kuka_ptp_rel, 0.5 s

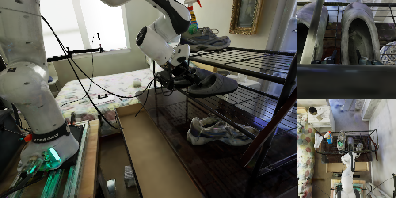R joints 12 14 -6 -117 145 182 -143, 649 19 191, 73 6 -68, 9 -100 0, 45. Camera 280 -556 444, 20 88 -44, 96 -26 -9

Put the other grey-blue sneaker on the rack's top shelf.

PTP_REL {A1 -1.09, A2 -10.92, A3 0.72, A4 -11.07, A5 -2.44, A6 0.25, A7 1.50}
GRIP(85.1)
